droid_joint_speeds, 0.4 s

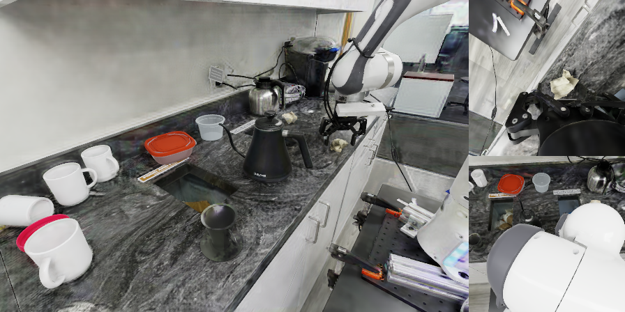R joints -11 1 -22 -153 1 154 20, 346 -226 8, -1 0 -100, 81 59 0, 87. Camera 143 576 401, 58 -65 -50, -76 -65 -4

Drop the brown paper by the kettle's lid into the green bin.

[0.00, 0.00, 0.00, -0.01, -0.01, 0.01, 0.01, 0.46]
